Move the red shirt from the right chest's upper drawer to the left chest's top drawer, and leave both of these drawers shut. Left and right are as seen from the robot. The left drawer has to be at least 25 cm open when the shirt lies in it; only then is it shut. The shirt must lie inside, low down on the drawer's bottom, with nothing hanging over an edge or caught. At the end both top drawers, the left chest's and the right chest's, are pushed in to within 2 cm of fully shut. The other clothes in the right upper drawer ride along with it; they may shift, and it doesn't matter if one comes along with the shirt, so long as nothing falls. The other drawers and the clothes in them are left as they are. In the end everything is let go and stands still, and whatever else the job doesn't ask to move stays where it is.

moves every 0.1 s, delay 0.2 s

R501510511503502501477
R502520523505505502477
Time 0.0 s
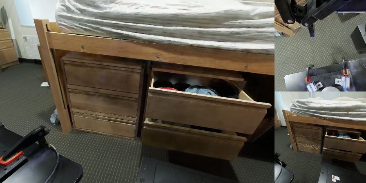C529 R440465340473596489420484557088e381408259

R502522525506505502480
R503527530507507503491
R504529533508509503500
R505531537509510504500
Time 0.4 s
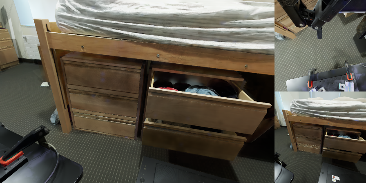C529 R441469345472596493421481558065e381407260

R504524528507508503500
R504525529507508503500
R503526532508509503500
R503529537509510504500
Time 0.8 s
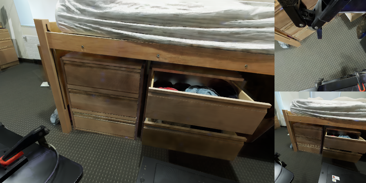C529 R442478354470595502425475561065e383406263

R502524529507508503500
R503525530507508503500
R504526533508509503500
R504529537509510504500
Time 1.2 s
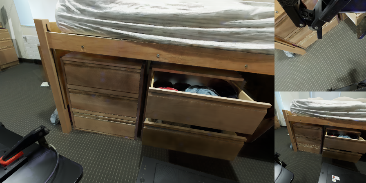C529 R443486363469594511430469564065e385405266

R503524529507508504500
R504526530507508504500
R505527533508508503500
R505530537509508503500
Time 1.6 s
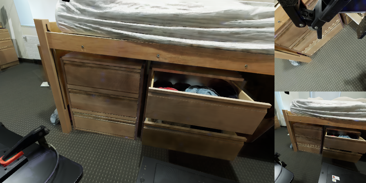C529 R443493372467592521436462567065e388404270

R504524529507506502500
R505526529507506502500
R506527532508506503500
R507530536510507503500
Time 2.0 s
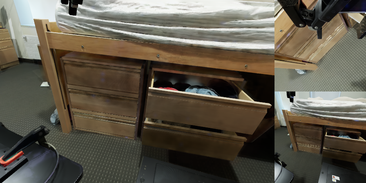C529 R444501382467590530442456569065e391403275

R507526528507505502500
R508528529507505502500
R508528532508506502500
R508530536509507502500
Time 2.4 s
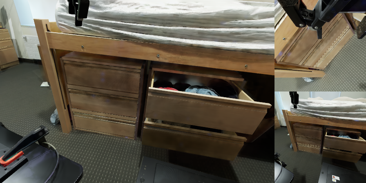C529 R444509391467586539449449569065e395403282

R508526528507505501500
R509528529507505500500
R511528533508506501500
R512529539509507501500
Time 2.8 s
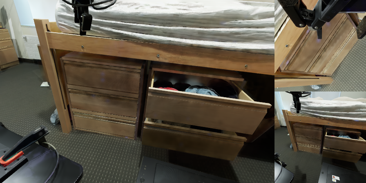C529 R445517399467582547455442568065e399403291

R512525532506506500500
R513527533506506500500
R513528536507506500500
R513530541509507500500
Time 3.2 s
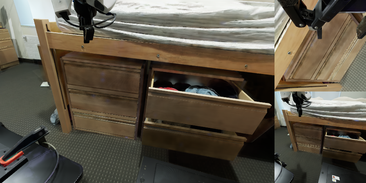C529 R445524407468577556461436566065e401405302

R512526533506505499500
R512529535506506499500
R511530538507506500500
R511532542508507500500
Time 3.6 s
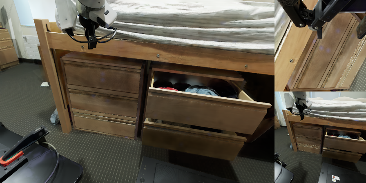C529 R447532416470571563467430563065e404408313

R510527534506505500500
R510529535506505500500
R511529538508506501500
R511530542510507501500
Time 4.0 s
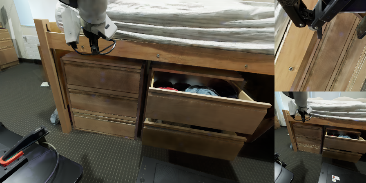C529 R448540425474567570472426561065e406413324

R510525535508505501500
R510527535508505501500
R511528538509506501500
R512529542510507502500
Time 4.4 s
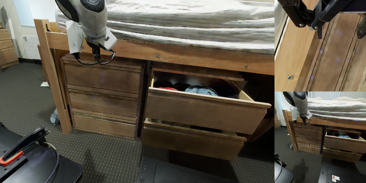C529 R449548434478562575477422558065e408419333

R511525534508506501500
R512527535508506501500
R512528537509506501500
R512529541511507502500
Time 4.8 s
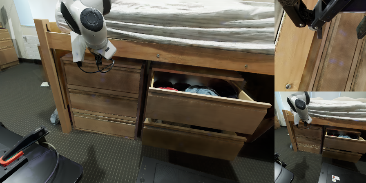C529 R450556443482556581483417553065e410427342

R511525534509506501500
R512527535509506501500
R512528537509507501500
R512529542511507501500
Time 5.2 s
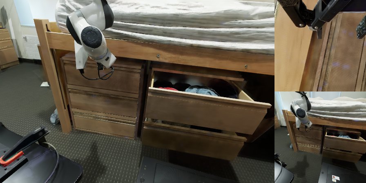C529 R451564452486549586488413548065e412436349

R511524535509506501500
R511527535509506501500
R513528537509507501500
R513528540510508501500
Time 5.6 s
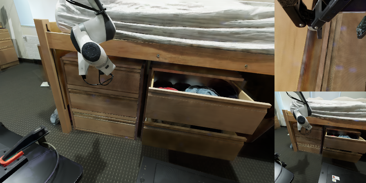C529 R452571461491543590492410542065e413446355

R511525535509506501500
R511523532508505501500
R511520528508505501500
R512516526507505500500
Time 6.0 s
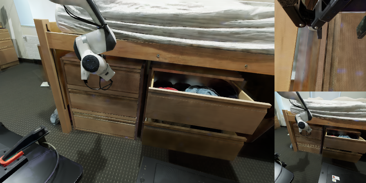C529 R453579469496536593497407536065e415457360

R511513523507505500500e518531502
R510511521506504500500e519527499
R511508518505504500500
R513507515504504500500
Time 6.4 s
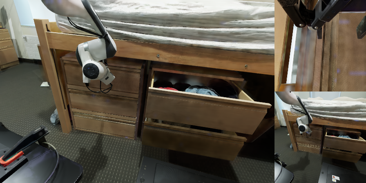C529 R453584475499532595499405532065e416465362

R511506513504504499500
R508506513503504499500
R507507513503503499500e515518497
R506505511502503500500e517515495
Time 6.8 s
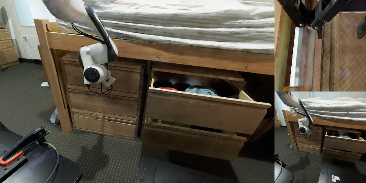C529 R455586478501528596501404528065e419470362

R509504508502503500500
R510502505
R509501504
R506501504
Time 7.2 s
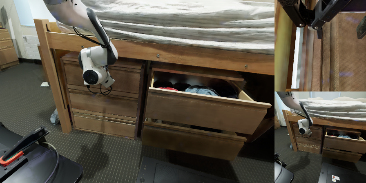C529 R454588480502526596502403526065e421473361

R504500504
R503500503
R503501501
R502501500
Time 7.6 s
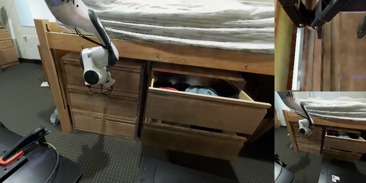C529 R456588481504526597502403526065e423474361

hold
hold
hold
hold
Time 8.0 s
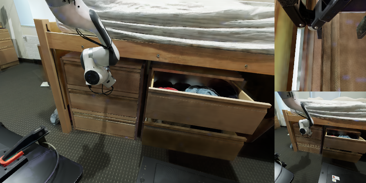C529 R457588481504526597502403526065e424475361

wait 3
R500494509505499499500
R501490517509499499500
R501488520511499499500
R502493521511499499500e511525497
R503497520511500499500e512529496
R505498518510500500500
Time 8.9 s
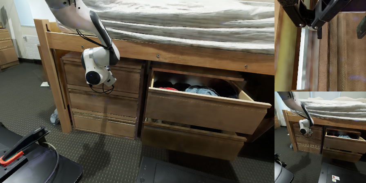C529 R456585485503521598500402521065e424477361

R507499515510501500500
R505500512508500500500
R502500512506500500500
R500499513504499500500e506519496
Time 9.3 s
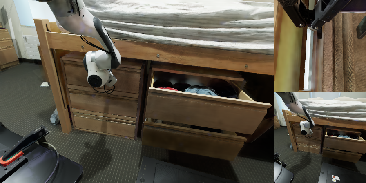C529 R458585489504514599500401514065e426483360

R500498513504499500500e506518496
R502499512
R504500508
R501502505
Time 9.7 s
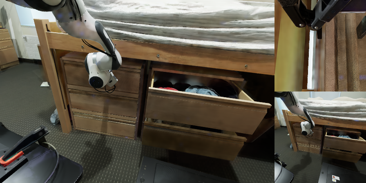C529 R458585493503510599500401510065e427487359

R498502503
R497502502
R497502502
R497502502
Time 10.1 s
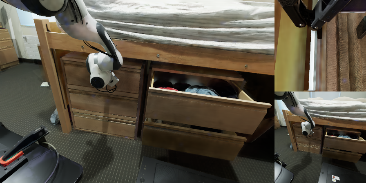C529 R459584494503509600500400509065e428489359

R497502501
R498501501
hold
hold
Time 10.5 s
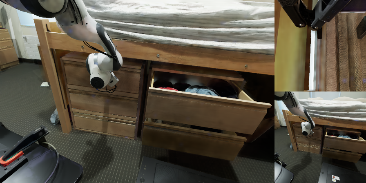C529 R459585494503509600500400509065e428490359

R500500506
R501500512
R501500516
R500500518
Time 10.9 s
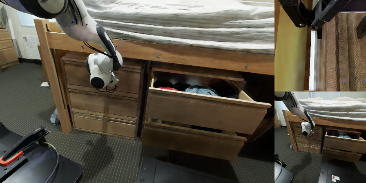C529 R459585495503509600500400509065e428491359

R499500516
R499500514
R499498510
R499495507
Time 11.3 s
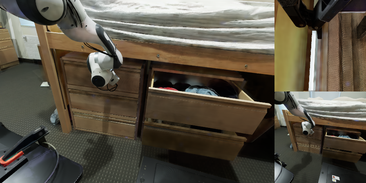C529 R460584499504509600498400509065e426494359

R498488505
R497482503
R497484502
R496487501498499503500e505484500
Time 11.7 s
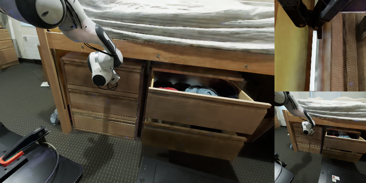C529 R460583500504508600498400508065e425496359

R496488501e505485500
R497488500
R497488500
R497488500
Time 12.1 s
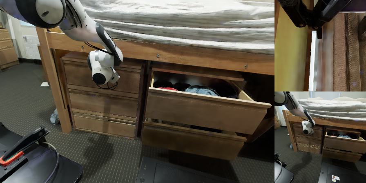C529 R460582501504510599498400510065e426495359

R497488500
R497488500
R498488501
R498488502
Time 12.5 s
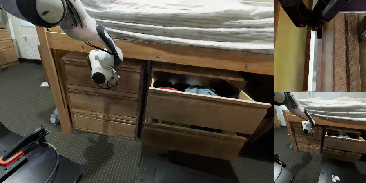C529 R460582500504511599499401511065e426494359

R498488503
R499488505
R499488506503500500500
R499486505503500499500
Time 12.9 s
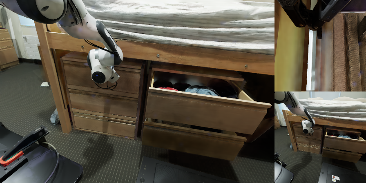C529 R460582499503512599500401512065e427492359

R498483503503500499500
R498484501503500499500
R498484499504500499500
R497484497504500499500
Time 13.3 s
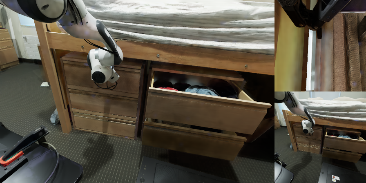C529 R460582499503513599501401513065e427491359

R497483494504500499500
R496484491504500498500
R496483488505500498500
R495483483505500498500e516474491
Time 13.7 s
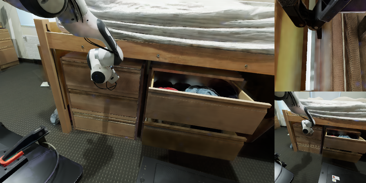C529 R459582496503513599502401513065e428488359

R494483479505501498500e518472489
R493483473504501498500
R493483468504500497500
R492484461504500497500
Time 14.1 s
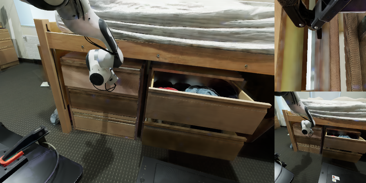C529 R458582491503513599502401513065e432483357

R491484456503500497500
R492483466503500498500
R492483464503500498500
R492483461503500497500
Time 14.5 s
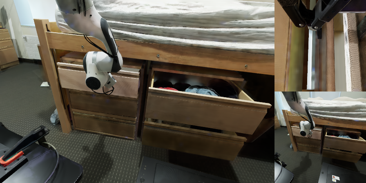C529 R457582480503512599502401512065e436476353

R492483466504500497500
R492483461502500497500
R491484458500500497500
R492483465
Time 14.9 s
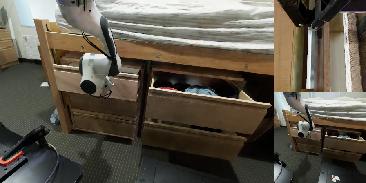C529 R455582469503513599502401513065e439469350

R492483462499500498500
R491483459498500498500
R492483466
R492486463499499497500
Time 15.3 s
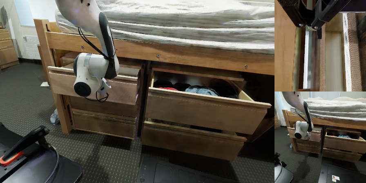C529 R453582458503517599503401517065e441463346

R492488461499499497500
R493489468499499497500
R492489464499499497500
R492489461498499497500
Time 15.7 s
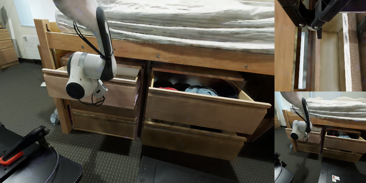C529 R451583446504522598503402521065e443456343

R493489467499499497500
R492493464498498497500
R492498462498498497500
R494499471499498497500
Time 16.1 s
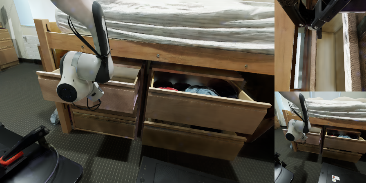C529 R449583435504526596503403526065e443451339

R494509471498499498500
R495520471496499498500
R496521479496499498500
R498530478494499498500
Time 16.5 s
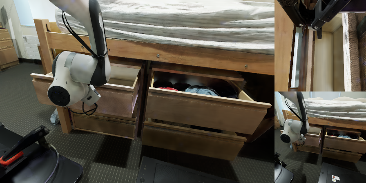C529 R447583425503528596503404528065e443448337

R501539475492500497500
R504541471491500497500
R506541468490501497500
R506534466490501497500
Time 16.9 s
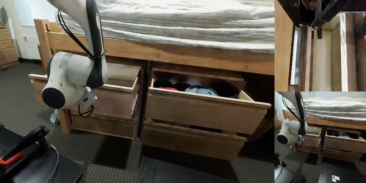C529 R443583421501530596503404529065e443447336

R506528466490501497500
R507512469489501497500
R508497472488501497500
R510477478486501497500
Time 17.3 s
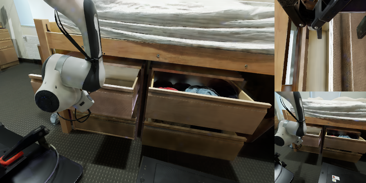C529 R442586415502533594503406533065e443445335

R511461484484501498500
R511449491483502499500
R511441495483503500500
R510460495487503500500
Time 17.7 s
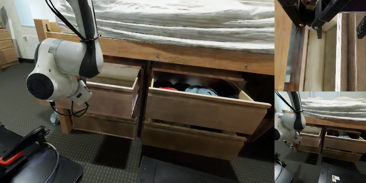C529 R442576411500540591501409540065e436433330

R509482494490504500500
R508504493493504500500
R509519494494504501500
R510525496494504502500
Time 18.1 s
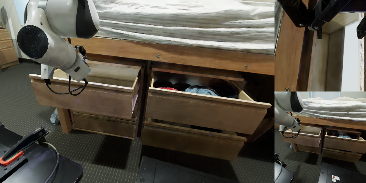C529 R442558411500547588499412547065e423417321

R512525499494504502500
R511523501495504501500
R509520502496503501500
R505516503
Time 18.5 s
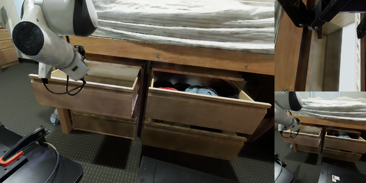C529 R443559409502549587500413549065e422417321

R502512502
R500506501
hold
R499498499
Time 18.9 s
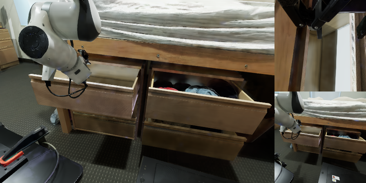C529 R445564410503552585503415552065e424419323

R500496499
R500496499
R500496499
R500496499
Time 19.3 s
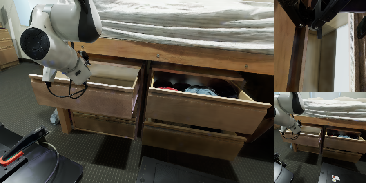C529 R444564410503552585502415552065e425420324

R500496498
R500496498
R499496498
R499497498
R498498498
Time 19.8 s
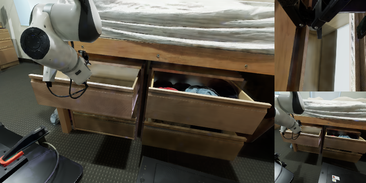C529 R445564411503552585502415552065e424420324

R498499498
R498500498
hold
hold
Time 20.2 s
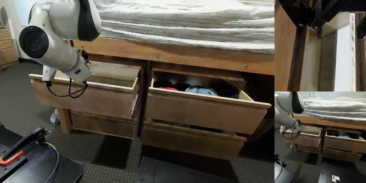C529 R445563410503552585501415552065e424419323

hold
hold
hold
R513501502498500501523
R526502503496501501523
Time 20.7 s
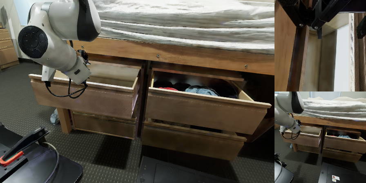C529 R444563410503552585501415552065e424419323

R541503504493501501520
R550504505491501502510
R554506506490501502500
R541507506492501502500
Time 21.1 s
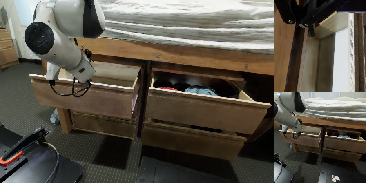C529 R450563410504556583502417556088e424419323

R541511506492501503500
R542515505491501503500
R548518505490502504500
R542517505492502503500
